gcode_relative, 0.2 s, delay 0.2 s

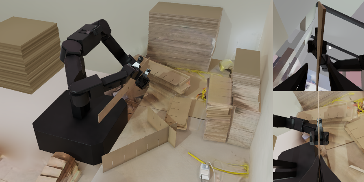R 395 -97 374, -2 85 -53, 92 -19 -34, 1. L 383 0 289, 13 -61 78, -92 22 33, 39. Camera 908 -1529 1274, -28 78 -56, 94 34 0

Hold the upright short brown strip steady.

T1 G91 G1 X15.5 Y-18.2 Z-5.2 A-2.8 B-0.9 C-2.7 S0.0
T2 G91 G1 X7.2 Y-10.6 Z-23.1 A10.6 B0.6 C5.9 S39.8
